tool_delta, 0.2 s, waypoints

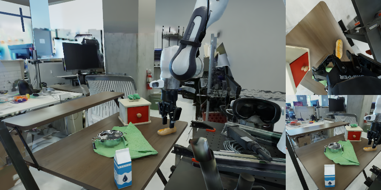R 117 310 809, -1 100 0, 50 0 -87, 49. Camera 356, 0 21 98, 100 0 0

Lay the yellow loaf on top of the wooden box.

R499497528500501501501
